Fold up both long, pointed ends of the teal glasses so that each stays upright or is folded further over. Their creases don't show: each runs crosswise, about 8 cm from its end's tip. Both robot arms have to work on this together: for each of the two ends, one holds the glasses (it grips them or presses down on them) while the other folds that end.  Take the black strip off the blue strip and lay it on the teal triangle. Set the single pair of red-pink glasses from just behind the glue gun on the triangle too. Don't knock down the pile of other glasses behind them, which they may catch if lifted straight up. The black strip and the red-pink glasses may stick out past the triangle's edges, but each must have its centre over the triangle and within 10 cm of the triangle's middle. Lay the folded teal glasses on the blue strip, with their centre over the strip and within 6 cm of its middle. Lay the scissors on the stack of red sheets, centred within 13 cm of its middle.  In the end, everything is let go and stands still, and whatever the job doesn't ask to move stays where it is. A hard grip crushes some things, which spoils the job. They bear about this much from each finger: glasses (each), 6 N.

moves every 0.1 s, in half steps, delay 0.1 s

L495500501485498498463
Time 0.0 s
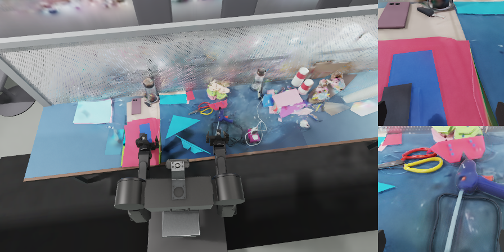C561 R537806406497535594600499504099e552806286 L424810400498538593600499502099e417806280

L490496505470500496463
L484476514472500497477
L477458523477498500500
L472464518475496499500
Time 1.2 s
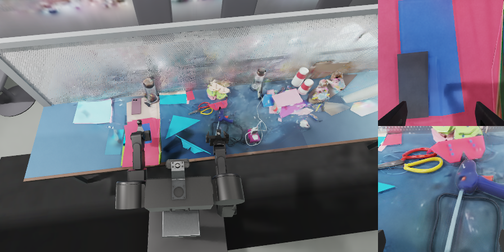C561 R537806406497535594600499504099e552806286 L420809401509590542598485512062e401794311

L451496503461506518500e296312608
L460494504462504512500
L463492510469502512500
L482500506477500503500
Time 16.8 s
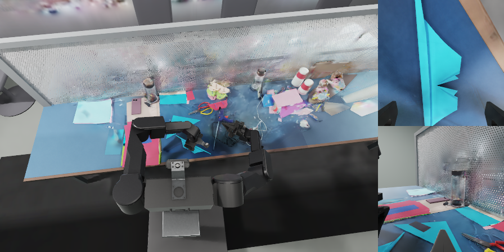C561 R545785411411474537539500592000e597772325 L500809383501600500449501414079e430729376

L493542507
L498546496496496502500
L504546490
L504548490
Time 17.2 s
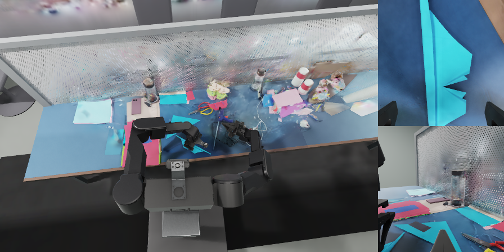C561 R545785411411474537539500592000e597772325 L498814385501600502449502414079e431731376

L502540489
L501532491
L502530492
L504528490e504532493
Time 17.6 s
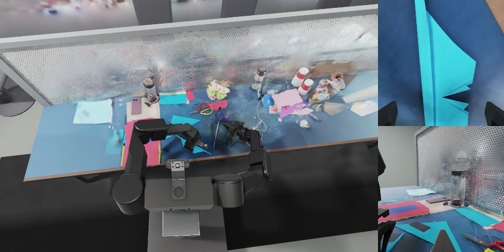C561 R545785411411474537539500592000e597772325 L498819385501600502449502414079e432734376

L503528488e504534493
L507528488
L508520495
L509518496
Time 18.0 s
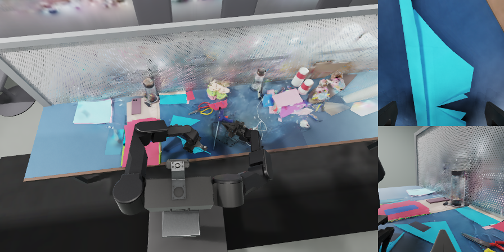C561 R545785411411474537539500592000e597772325 L497823385499600501448501415079e432737375

L510516492
L511514490
L510510492
L510510492
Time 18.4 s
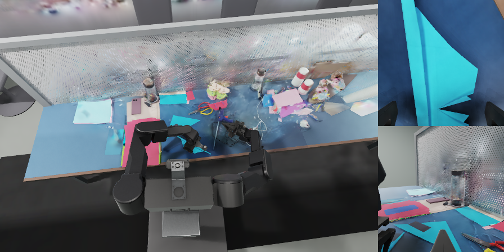C561 R545785411411474537539500592000e597772325 L497823385499600502448501414079e432738375

L510510492
L510510492
L507506493
L504502498
hold
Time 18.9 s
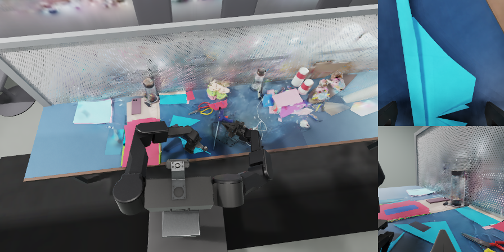C561 R545785411411474537539500592000e597772325 L498825384500600500449500414079e433739375

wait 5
L504500498
L506500494
L506504494500500500489
L502506497500500500489
L499510497500500500484
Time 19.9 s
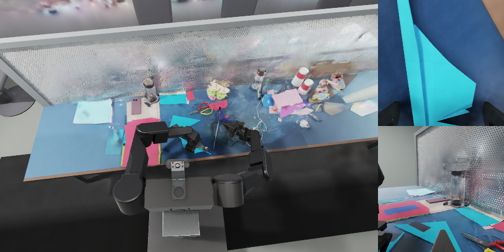C561 R545785411411474537539500592000e597772325 L499825383500600500449500414071e433740374

L498514499500500500491
L498510499499500502495
L499508502
L499508502499498502493
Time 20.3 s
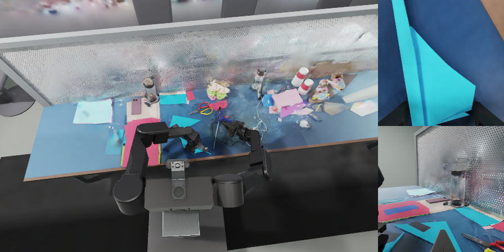C561 R545785411411474537539500592000e597772325 L499826383500600500448500415059e433740374

L499508502500496500493
L497508501500496500495
L496508500
L496508500
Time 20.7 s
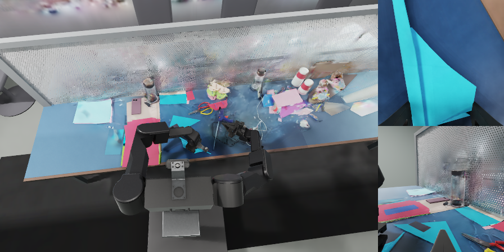C561 R545785411411474537539500592000e597772325 L499826383500600500448500415053e434740374

L496508500
L496508500
L496506500
L496498500
L496488500
L496462500
L496436502
L500432516503492499500e475472506
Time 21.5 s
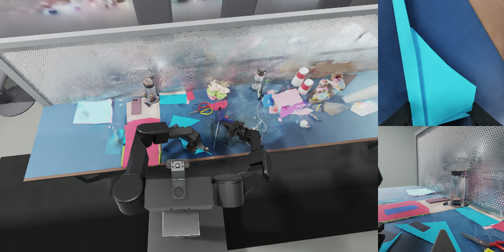C561 R545785411411474537539500592000e597772325 L501822380500600497449498414053e433740374

L493438535505478499500e474474505
L491458534501466498500
L486466538503464502500
L493466542504464500500
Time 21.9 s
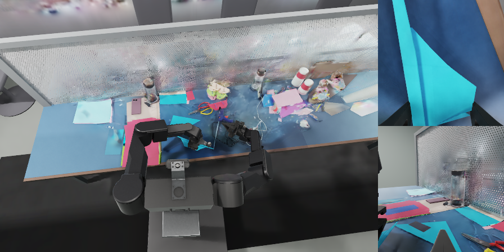C561 R545785411411474537539500592000e597772325 L503814385500600499467499405053e432737375

L493466542503462499500
L492466544503462499500e493466507
L490466543502462501500e498460508
L485466552506462506500
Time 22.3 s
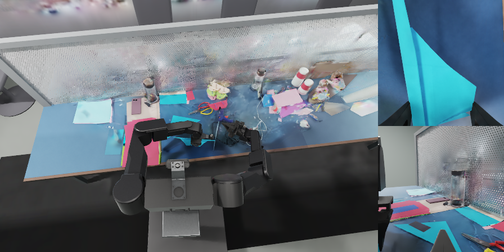C561 R545785411411474537539500592000e597772325 L505809390503600498494498400053e431736375

L488474542504462505500
L494476536502464501500
L500470535502464501500e509464505
L501468536502462501500e515456507
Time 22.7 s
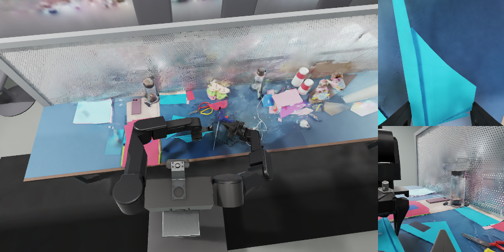C561 R545785411411474537539500592000e597772325 L504806396502600497523496403053e432732376

L500464542507466504500
L501470536503466502500
L504474533502464501500
L508468533502464501500e521464504
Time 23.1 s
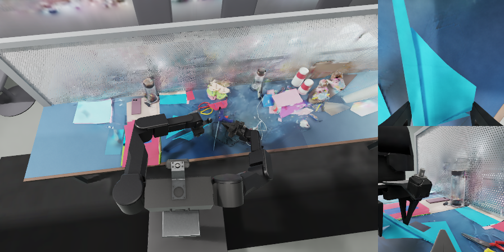C561 R545785411411474537539500592000e597772325 L504802402500600499545499411053e434728377

L510464534503466499500e526458504
L503460544509466505500
L498466541505464503500
L500448526502476501500
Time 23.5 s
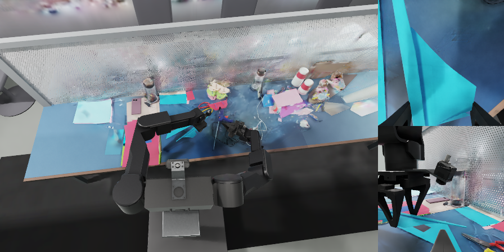C561 R545785411411474537539500592000e597772325 L506797407501600500567499426053e438724377

L501420517500488500500e503432502
L503430518505496499500e502436501
L497458520510502504500
L496496500
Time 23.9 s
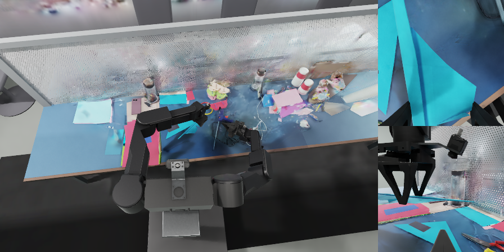C561 R545785411411474537539500592000e597772325 L507786411502600500574499433053e439717377

L496506495
L496504495
L496504495
L498502496
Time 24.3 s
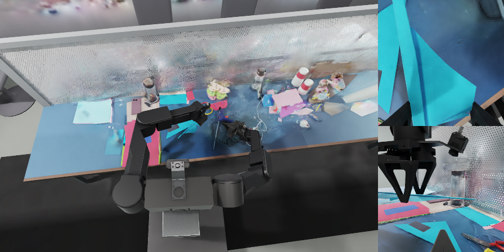C561 R545785411411474537539500592000e597772325 L507786411501600500574499432053e439716377

hold
hold
hold
hold
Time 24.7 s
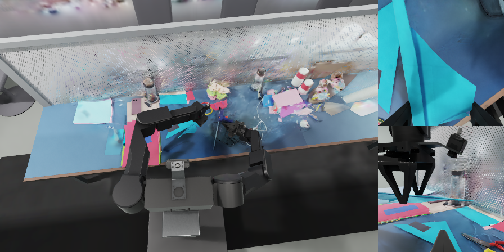C561 R545785411411474537539500592000e597772326 L507787410500600500573500432053e439716377

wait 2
R478512517
R458524535
R441534543
R447530529
R452526529
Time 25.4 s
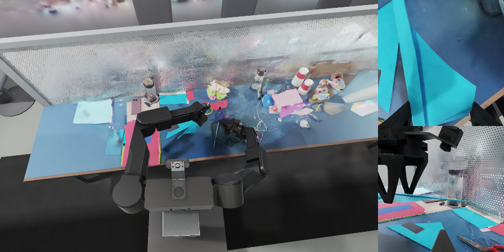C561 R537788417411474537539499592000e591773333 L507787410500600500573500432053e439716377

R452524541
R439518550
R429516551
R435516549
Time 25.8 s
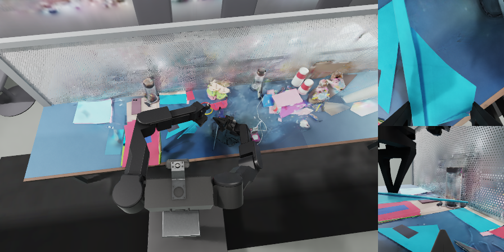C561 R530790425411474538539499592000e585773341 L507787410500600500573500432053e439716377

R441512551
R447494540
R454480533
R475458515
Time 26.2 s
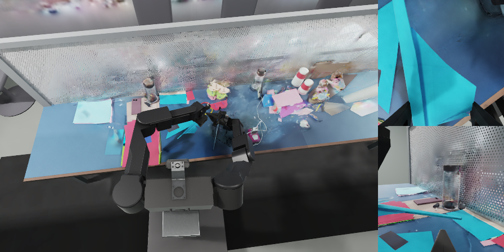C561 R520790434410476537539499592000e577771350 L507787410500600500573500432053e439716377

R486440503
R483436482504500505500
R472450464
R465478450
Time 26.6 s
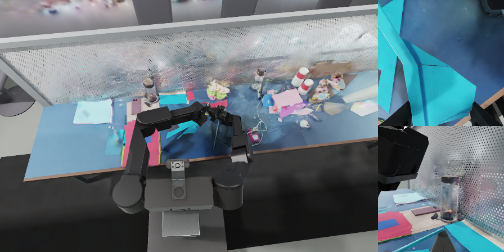C561 R516778435411476539540500592000e576773348 L507787410500600500573500432053e439716377

R459484444
R455490447
R456496450
R468500464
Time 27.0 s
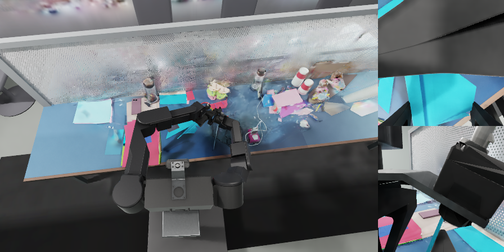C561 R510775427411476538540499592000e576781340 L507787410500600500573500432053e439716377

R478500475
R488502486
R492504490
R510512499
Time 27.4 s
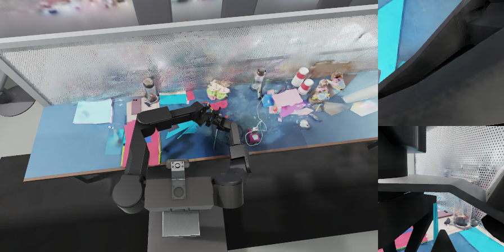C561 R508774424411476537539498592000e575783337 L507787410500600500573500432053e439716377

R527516505
R548530494
R563530477
R571532464
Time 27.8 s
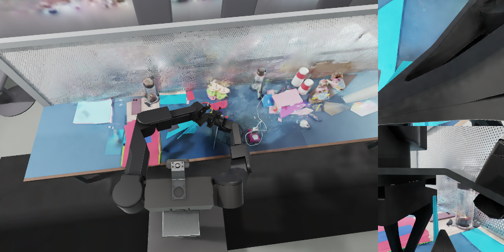C561 R514775423411472536538499592000e577783336 L507787410500600500573500432053e439716377

R546534467
R531534460497502498500
R534524448500504500500
R537532447
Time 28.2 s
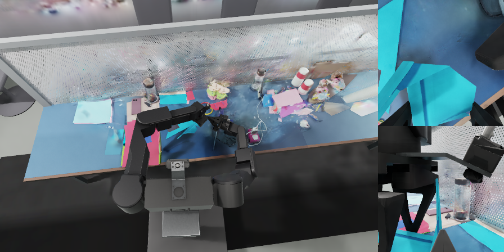C561 R521779417411473538539500592000e582783329 L507787410500600500573500432053e439716377

R505530447498512499500
R467516447501518498500
R444514426501516503500
R452508445501508505500
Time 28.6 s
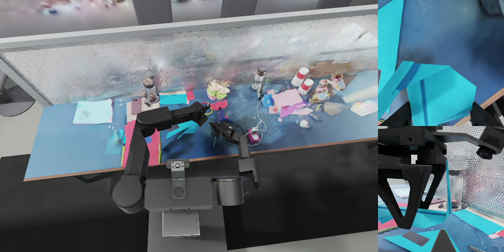C561 R523785409415477548550499587000e584788316 L507787410500600500573500432053e439716377

R454500449503510507500
R458502453503518502500
R442512430500518504500
R451516442497510505500
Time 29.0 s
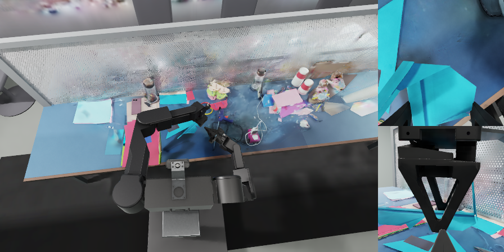C561 R515786401422475557559498580000e578795304 L507787410500600500573500432053e439716377

R457504448500512504500
R458504453503520499500
R446508432500518504500
R454510444499510506500
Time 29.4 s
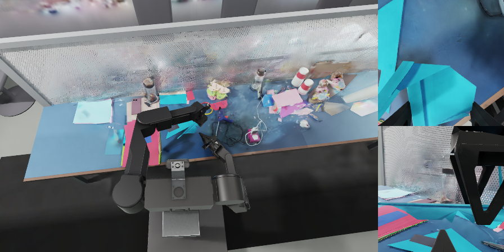C561 R506788393429475566568498573000e568801291 L507787410500600500573500432053e439716377

R457506451500512504500
R453510450499518502500
R436512428497518505500
R450510444497510505500
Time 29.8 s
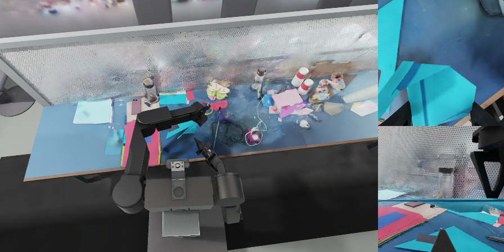C561 R497791383438475575578497563000e556804278 L507787410500600500573500432053e439716377

R449502472499508506500
R439504493501514503500
R440502491499508506500
R442508507494500506500e472508518
